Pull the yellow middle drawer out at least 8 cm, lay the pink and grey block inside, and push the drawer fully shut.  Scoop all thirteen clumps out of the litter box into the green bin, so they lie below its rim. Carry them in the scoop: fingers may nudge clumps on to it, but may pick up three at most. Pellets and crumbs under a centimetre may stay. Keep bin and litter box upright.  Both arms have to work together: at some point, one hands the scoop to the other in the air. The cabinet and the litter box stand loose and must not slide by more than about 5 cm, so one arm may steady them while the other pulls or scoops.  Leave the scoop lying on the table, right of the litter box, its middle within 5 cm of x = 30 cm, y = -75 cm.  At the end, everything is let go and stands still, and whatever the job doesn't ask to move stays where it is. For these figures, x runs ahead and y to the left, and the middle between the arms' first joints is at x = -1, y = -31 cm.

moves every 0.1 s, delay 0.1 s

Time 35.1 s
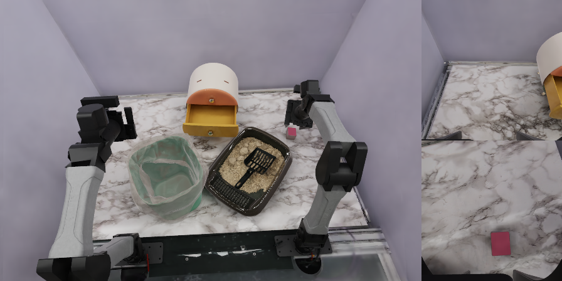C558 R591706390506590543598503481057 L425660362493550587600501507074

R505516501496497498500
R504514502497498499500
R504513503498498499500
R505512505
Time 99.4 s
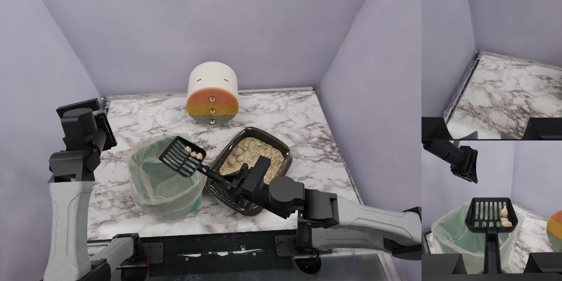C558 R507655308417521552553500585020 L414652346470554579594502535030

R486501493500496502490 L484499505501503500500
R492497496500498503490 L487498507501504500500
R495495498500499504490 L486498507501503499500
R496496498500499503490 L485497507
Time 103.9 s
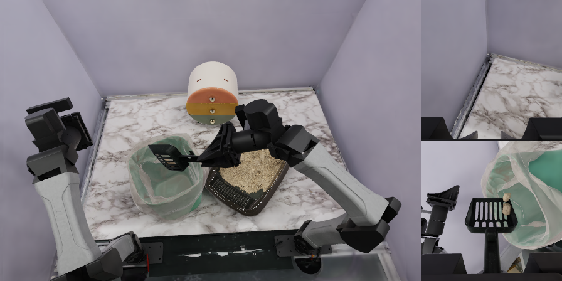C558 R495640315410544503541586470020 L399651346469553578593501536030

R499488520448514505490
R499490514462510503490
R500492507477506502490
R509484494502500500490
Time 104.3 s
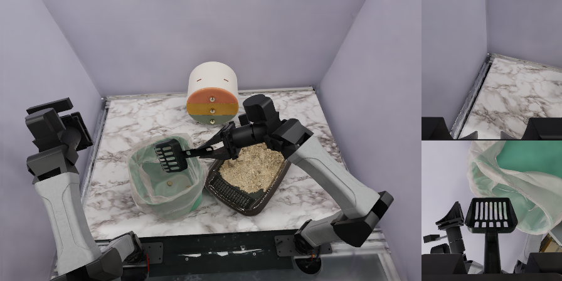C558 R494639320409542497532565431020 L399651346469554578593501536030

R519476486521496497490
R528473481536494495490
R533475479544493493490
R538488479546494489490
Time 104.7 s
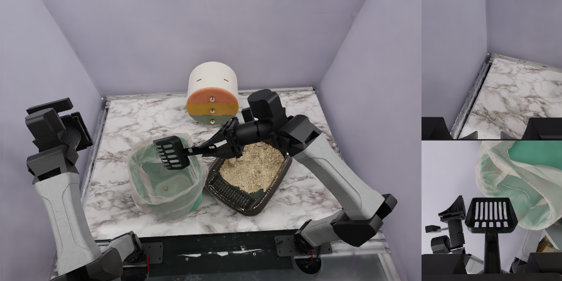C558 R497632318409542500535575443020 L399651346469554578593501536030

R541496481546494485490
R543506485545496480490
R545513486545497477490
R547521488543498474490
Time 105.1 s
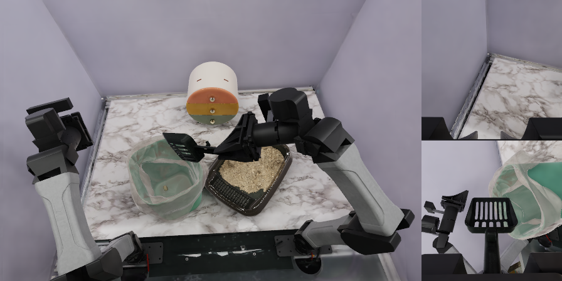C558 R507628313413547515544588483020 L399651346469554578593501536030

R550525491542499472490
R550529496537501471490
R548533501533503470490
R544541506525505468490
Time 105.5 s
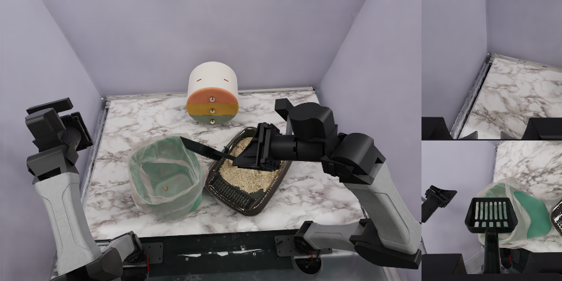C558 R519631308422554533561577519020 L399651346469554578593501536030

R541544510519507467490
R536547514512510467490
R534548515507512467490
R531549515503514468490
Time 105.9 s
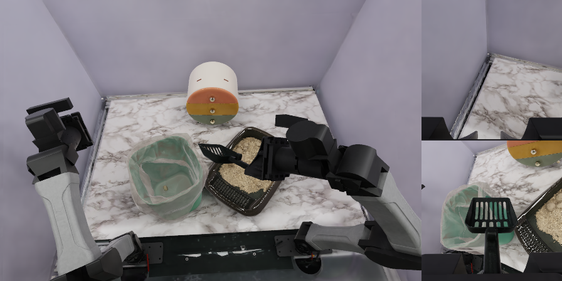C558 R528642309439565545579554529020 L399651346469554578593501536030

R529550516501515468490
R528552517499515469490
R527552517499516470490
R526552517499516471490
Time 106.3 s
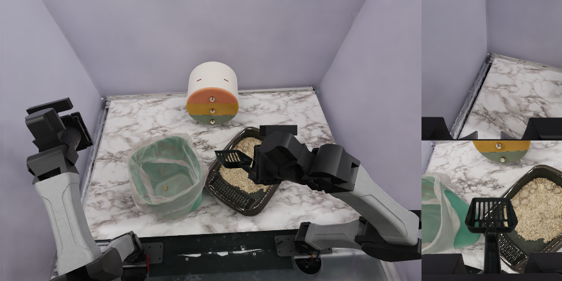C558 R533657312466579551594528520020 L399651346469554578593501536030

R524551516499515471490
R520534512500511479490
R515517508502507488490
R512502504503504495490
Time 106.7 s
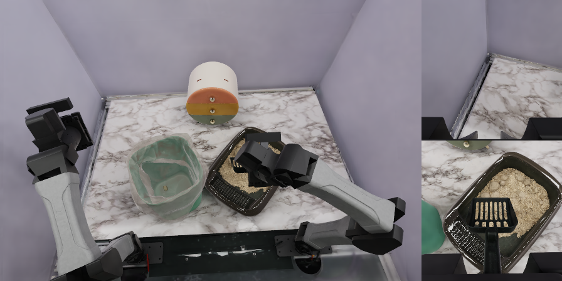C558 R536671316493586550600503508020 L399651346469554578593501536030

R511498503503503497490
R510498502503502497490
R510498501502502497490
R509498500502501498490
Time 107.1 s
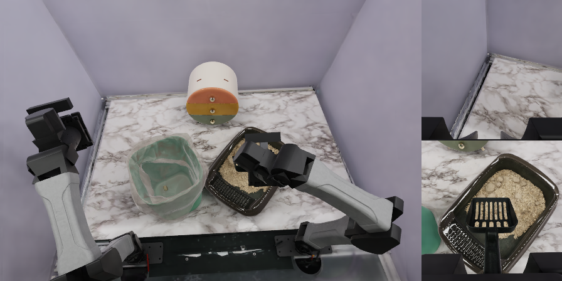C558 R537672317496585552600501506020 L399651346469554578593501536030

R506499500
R504500500
hold
hold
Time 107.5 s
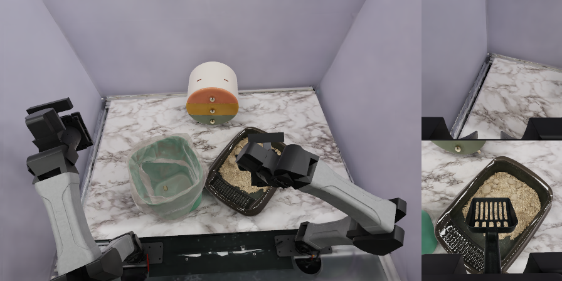C558 R539671317497584554600500505020 L399651346469554578593501536030

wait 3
R488509501495506500490
R477517501491511501490
R467524503488516502490
R461525503486519505490
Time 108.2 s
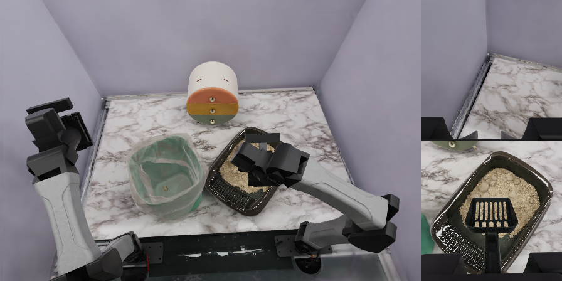C558 R537675318503587550600497499020 L399651346469554578593501536030

R461522504486520507490
R462520505486520508490
R470517510486516508490
R477514514485512508490
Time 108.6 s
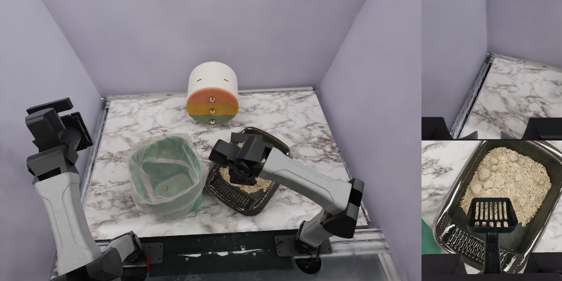C558 R527684319510592537598496483020 L399651346469554578593501536030

R483510518484507509490
R484507520483504510490
R483507519487503509490
R483508516491504507490
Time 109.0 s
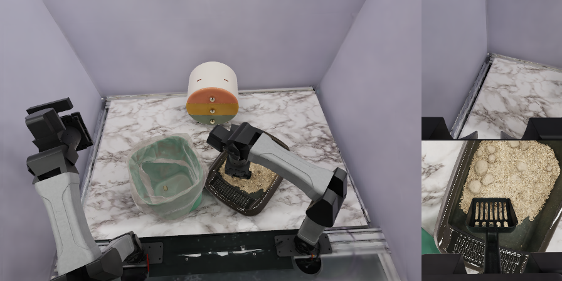C558 R524688326510597522596497471020 L399651346469554578593501536030

R481509512498509504490
R480509512505514502490
R482507515508516501490
R486507519510516500490
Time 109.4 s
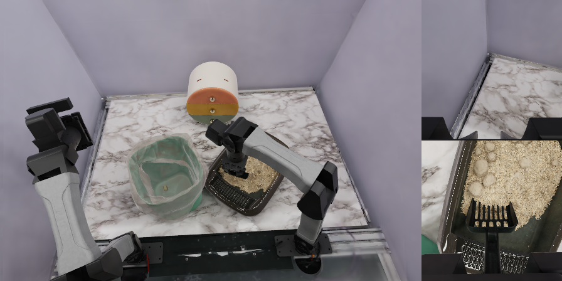C558 R521692329511598519593497463020 L399651346469554578593501536030

R496506524507511500490
R504503527505506500490
R510501528503502501490
R514501529
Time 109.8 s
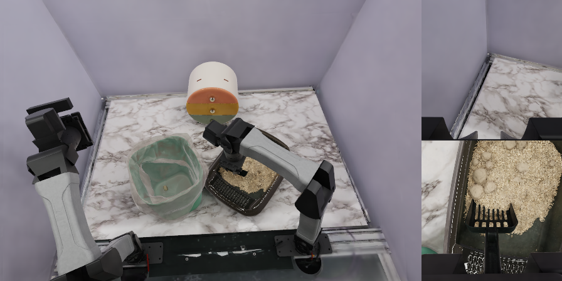C558 R521693333513597523589499455020 L399651346469554578593501536030

R516501529502498500490
R518501530503496499490
R520500531502495499490
R520499530501493500490
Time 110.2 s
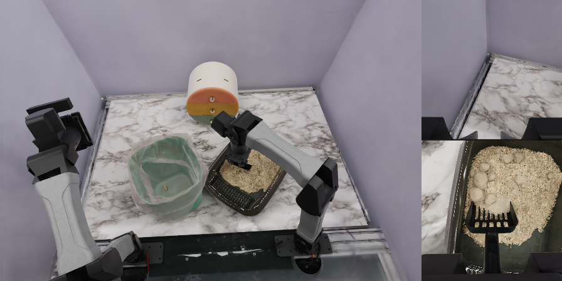C558 R526693340512597523589500455020 L399651346469554578593501536030

R518498528500492500490
R516497528500491501490
R514497527499491502490
R514497528500492502490
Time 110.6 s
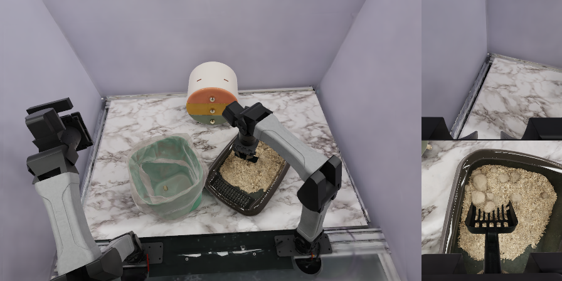C558 R533692347512597522591499459020 L399651346469554578593501536030

R515496529501493501490
R513495528501493501490
R511494526501495502490
R512495526501497501490
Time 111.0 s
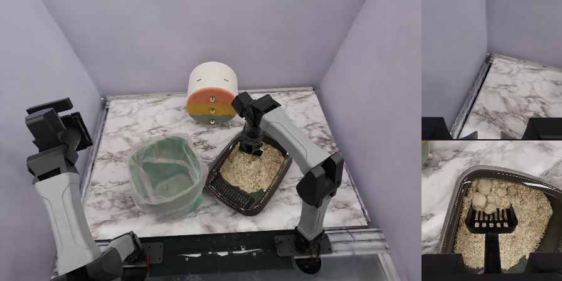C558 R539690354510597522593498464020 L399651346469554578593501536030

R512497524501502501490
R512498524502506500490
R510501522504513499490
R510502521505518498490
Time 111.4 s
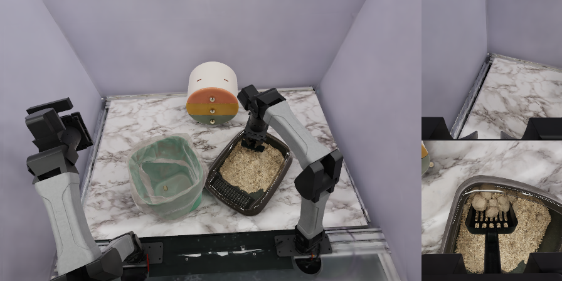C558 R541689358508597521592500462020 L399651346469554578593501536030

R511504517504520497490
R515505517504520495490
R515505516504515495490
R516504514503511494490
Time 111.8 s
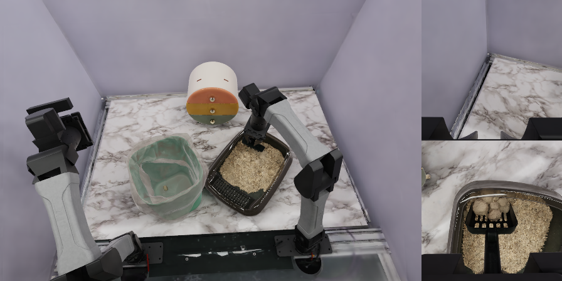C558 R541689360509597521586503450020 L399651346469554578593501536030

R512508507508507490490
R508512501512505486490
R506515495516504483490
R506512494520504482490
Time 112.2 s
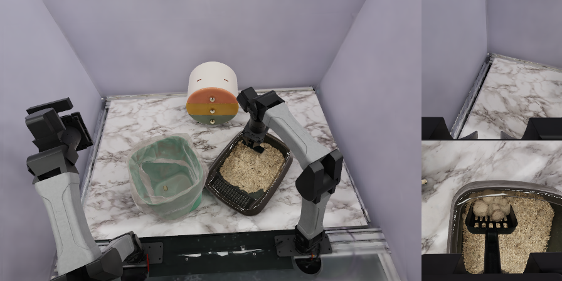C558 R540692359513596525585503447020 L399651346469554578593501536030

R506511495521504483490
R505512497522504485490
R504514497524504485490
R504516497525503484490
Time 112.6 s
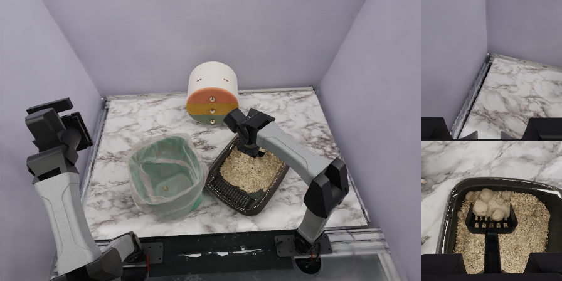C558 R538697352525588541586499449020 L399651346469554578593501536030

R505517498527503484490
R505516499528503485490
R505513500528503486490
R504509501529503487490
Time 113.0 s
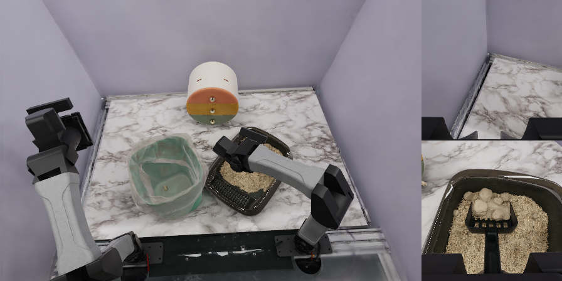C558 R537705346535572560588496452020 L399651346469554578593501536030

R504504497527502489490
R504501492525500491490
R501496484520497495490
R499492478515495498490
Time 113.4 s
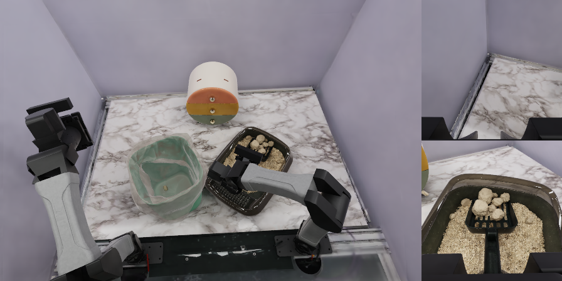C558 R539710341542553574588495454020 L399651346469554578593501536030

R498488479511495501490
R501482484510495502490
R505482488509495502490
R507485490508495500490
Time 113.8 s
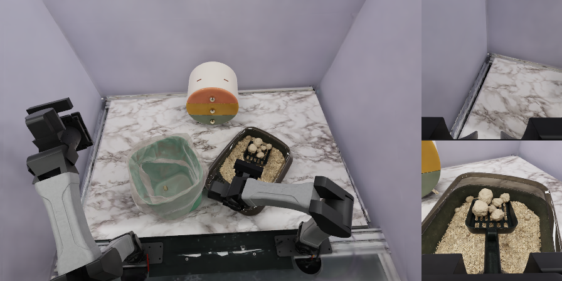C558 R538709333536546581592499460020 L399651346469554578593501536030

R506487492507495500490
R504489494506495500490
R503490495505496500490
R502489496505496500490
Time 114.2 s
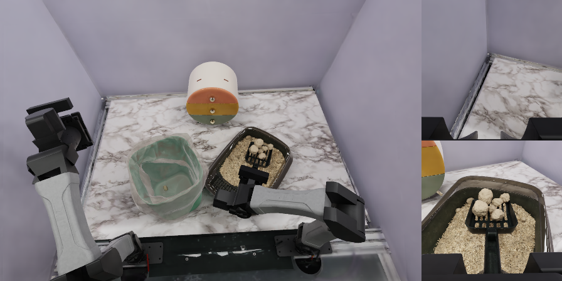C558 R541707329531544584594500465020 L399651346469554578593501536030

R501489496505496500490
R502490496505496500490
R502491498505497499490
R501493500504498499490
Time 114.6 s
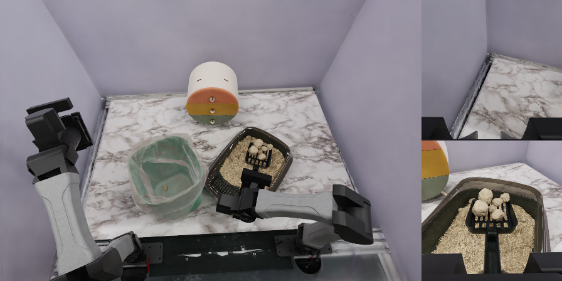C558 R541706327528542586595501469020 L399651346469554578593501536030

R500494502504499499490
R500494502503499500490
R500494503503499500490
R499494503503499500490
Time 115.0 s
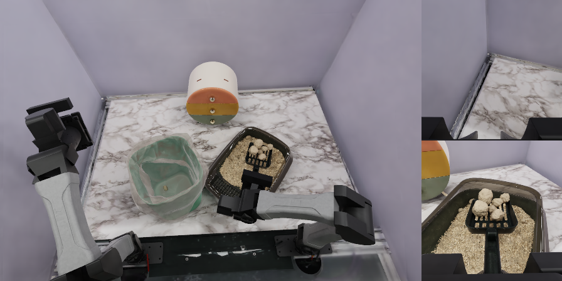C558 R541706327527542587595500470020 L399651346469554578593501536030

R499494502503500500490
R499496502
R498497501
R498498501
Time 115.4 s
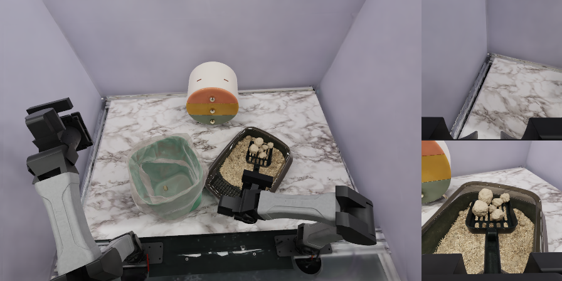C558 R542704327527539588596500470020 L399651346469554578593501536030

R498499501
R498499500
R498499500
R498499500
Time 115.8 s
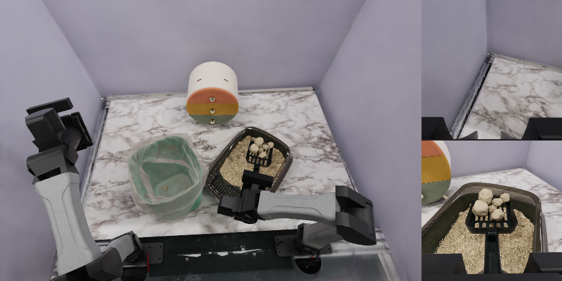C558 R542704327527539588595501470020 L399651346469554578593501536030

R498500500
hold
hold
hold
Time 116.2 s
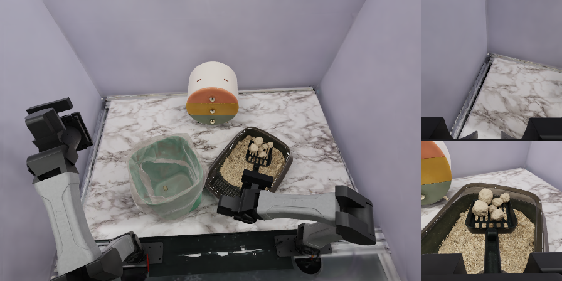C558 R541704327527539588595501470020 L399651346469554578593501536030

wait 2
R503493499505494499490
R506485498510489499490
R510479498514485498490
R512474501517484497490
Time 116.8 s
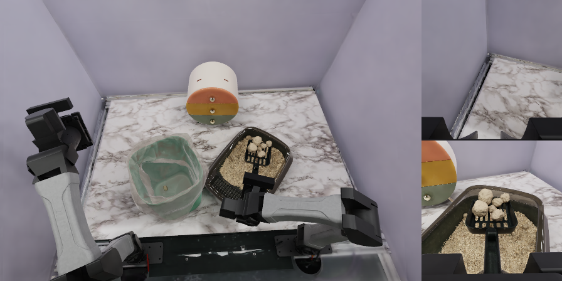C558 R542702326521535591597503477020 L399651346469554578593501536030

R510473505518484496490
R508473507519484495490
R505470510519484495490
R503466511520483495490
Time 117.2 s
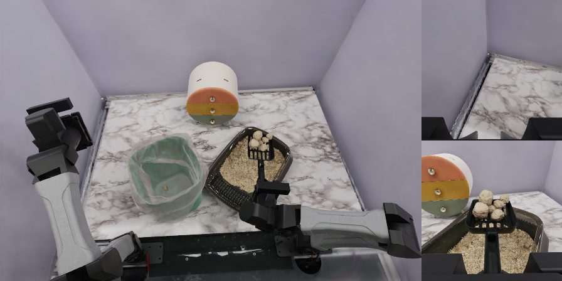C558 R548697327505520598600504494020 L399651346469554578593501536030

R501470510516487497490
R498475507512490498490
R494481505508492499490
R492488503504494499490
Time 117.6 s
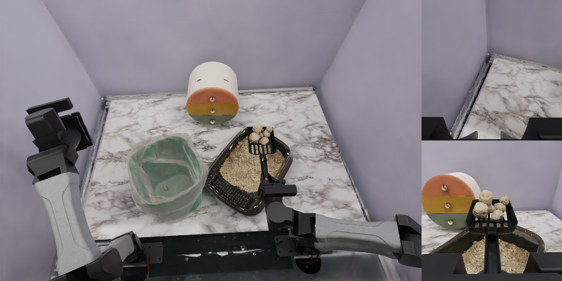C558 R550691328497507600600502503020 L399651346469554578593501536030

R494496502502495499490
R496501501501495499490
R496501501501496500490
R497502501500496500490
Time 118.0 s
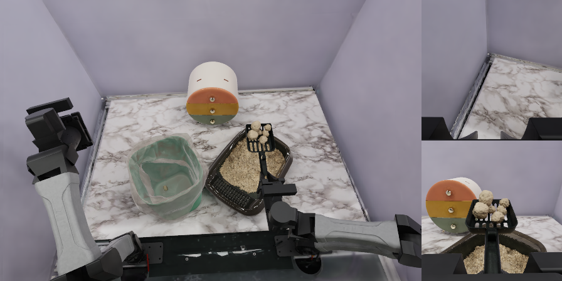C558 R549688329495505600600500505020 L399651346469554578593501536030

R498502500
hold
R500502499
R500503500
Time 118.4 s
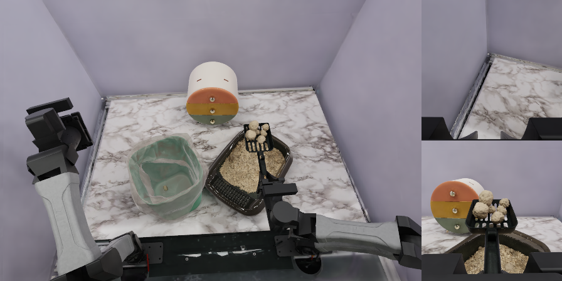C558 R548688329492504600600501508020 L399651346469554578593501536030

R501503500
R501502500
R501502500
hold
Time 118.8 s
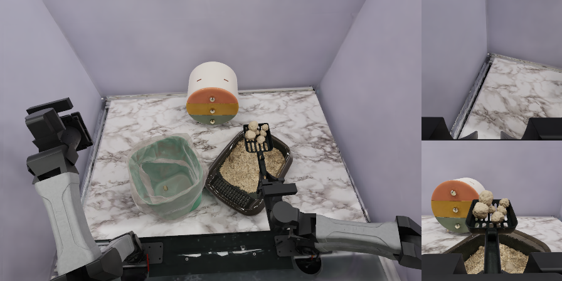C558 R548689329492504600600500508020 L399651346469554578593501536030

hold
hold
hold
hold
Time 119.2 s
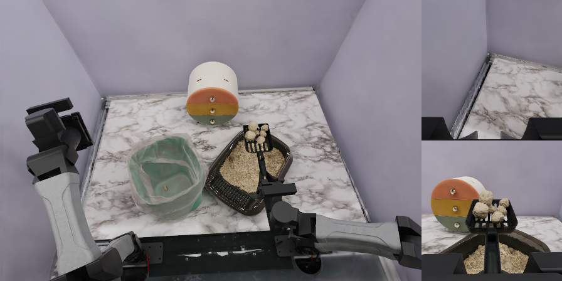C558 R548689329492505600600500508020 L399651346469554578593501536030

hold
R494487493500494501490
R487475486500488501490
R482462482500483501490
R477452481500480502490
R478454482499479500490
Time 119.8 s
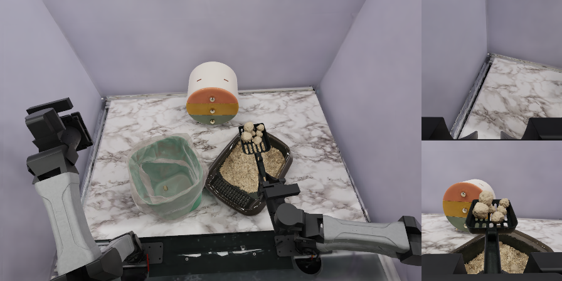C558 R545683326482505598598501518020 L399651346469554578593501536030

R479460482499478497490
R478463483499478496490
R477463483499477496490
R475463483499477497490
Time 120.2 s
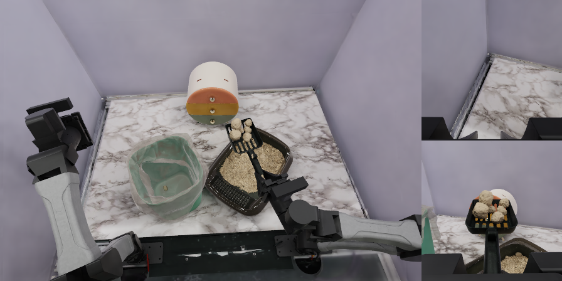C558 R540669321463505593593503537020 L399651346469554578593501536030

R473463483499476498490
R470469484499476497490
R468474484499477497490
R465480484500477497490
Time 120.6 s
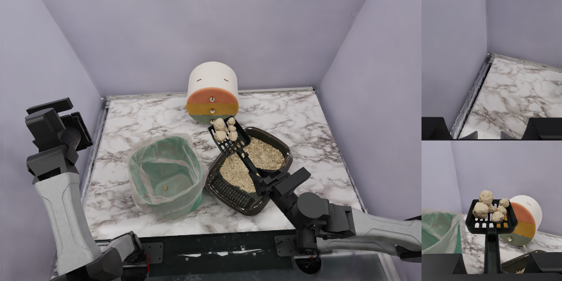C558 R532659317444507583583503556020 L399651346469554578593501536030

R462483482500477498490
R461487482500478499490
R460487481500478500490
R462487481501481501490
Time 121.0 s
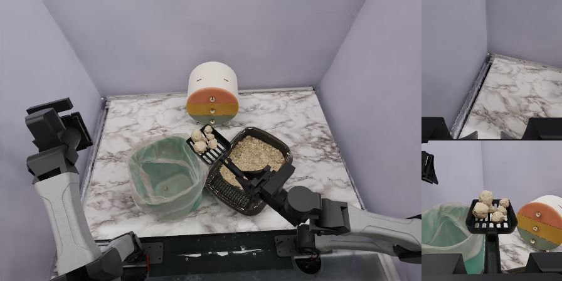C558 R521659313429514569570500572020 L399651346469554578593501536030

R465485482501483502490
R470480484502486505490
R479474488503490508490
R482474489503492508490
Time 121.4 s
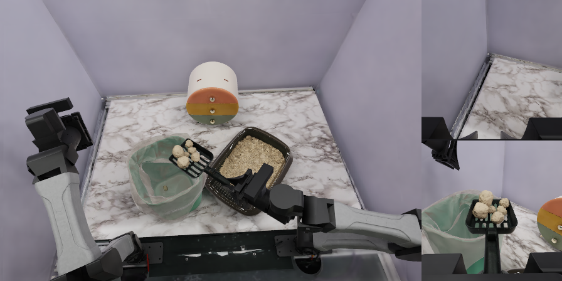C558 R511663310421521558559498581020 L399651346469554578593501536030

R484475490503493508490
R483477491503494507490
R484478492503494507490
R485477492503495507490
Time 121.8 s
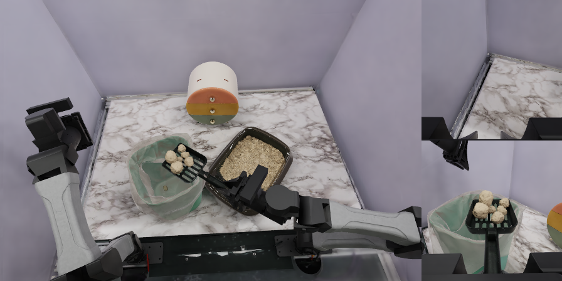C558 R508663307418521554555499584020 L399651346469554578593501536030

R486478492503495507490
R486479492502495506490
R487479493502495506490
R490479494502496506490
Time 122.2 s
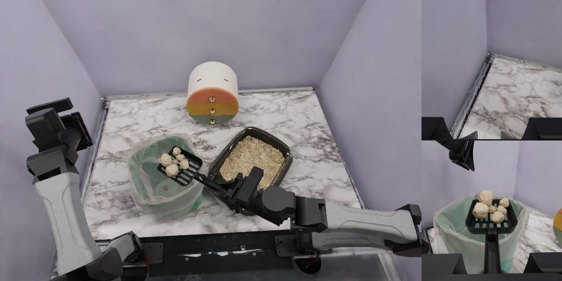C558 R505663306417520551552499585020 L399651346469554578593501536030

R492479495502496506490
R494479495503497506490
R494479496503497506490
R495479497503498506490
